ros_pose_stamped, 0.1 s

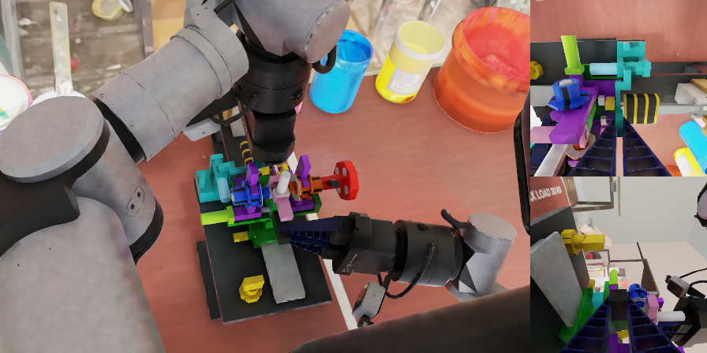R 321 -4 206, 29 96 0, 0 0 100, 20. L 426 4 241, 0 -2 -100, 100 -4 0, 8. Camera 38 198 856, 49 -26 -83, -28 -95 14
right_pose: {position: {x: 0.3205, y: -0.0040, z: 0.2059}, orientation: {x: 0.101, y: 0.700, z: 0.700, w: 0.103}}
right_gripper: {position: 0.0199}
left_pose: {position: {x: 0.4256, y: 0.0037, z: 0.2414}, orientation: {x: 0.721, y: 0.693, z: -0.005, w: 0.007}}
left_gripper: {position: 0.0085}

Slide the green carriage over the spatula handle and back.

right_pose: {position: {x: 0.3234, y: -0.0045, z: 0.2060}, orientation: {x: 0.105, y: 0.699, z: 0.699, w: 0.107}}
right_gripper: {position: 0.0000}
left_pose: {position: {x: 0.4258, y: -0.0012, z: 0.2321}, orientation: {x: 0.721, y: 0.692, z: 0.021, w: -0.018}}
left_gripper: {position: 0.0032}
